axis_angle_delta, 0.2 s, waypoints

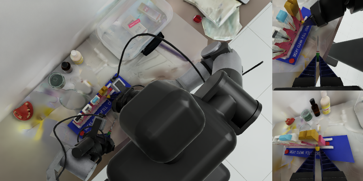R 303 -20 48, 67 34 -67, 14 -93 -34, 15. L 191 93 96, 8 -50 -86, -88 -44 18, 11. Camera 55 67 1439, 14 -13 -98, -69 -72 0

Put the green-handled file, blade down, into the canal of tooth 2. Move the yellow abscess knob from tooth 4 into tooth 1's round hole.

right position: 0.0 0.0 0.0; rotation: 0.08 -0.79 0.61 0.1; gripper: 0.9
left position: 0.6 0.6 1.9; rotation: 0.11 0.54 0.83 4.6; gripper: 0.4
